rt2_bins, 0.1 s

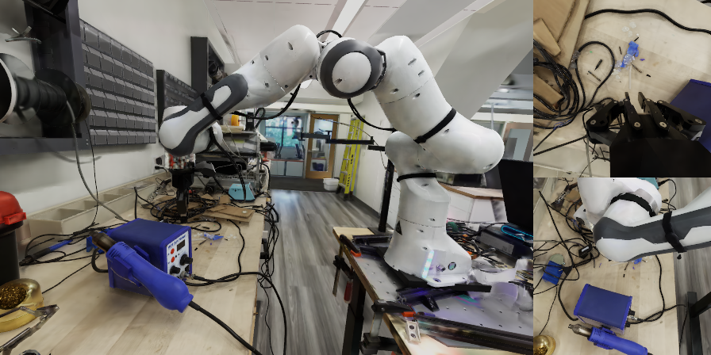R 693 -86 88, -2 -5 -100, -32 95 -4, 26. Camera 417 566 361, 2 -98 -19, -100 -3 5

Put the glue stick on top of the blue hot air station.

0 128 128 126 128 127 130 181
